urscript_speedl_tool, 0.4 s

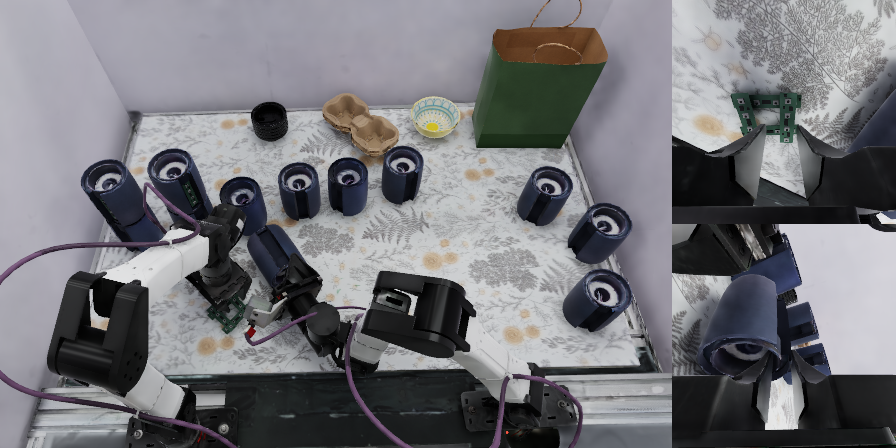R -115 871 466, -57 -3 82, 33 -92 20, 18. L -237 919 408, -16 98 12, 69 2 72, 35. Camera 952, -2 84 54, 100 3 0

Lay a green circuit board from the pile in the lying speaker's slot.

speedl(in_tool([-0.005, -0.004, 0.000, 0.02, 0.00, -0.01]), a=5) # right
rq_move(255) # right
speedl(in_tool([-0.003, 0.002, 0.019, -0.01, 0.00, 0.00]), a=5) # left
rq_move(158) # left
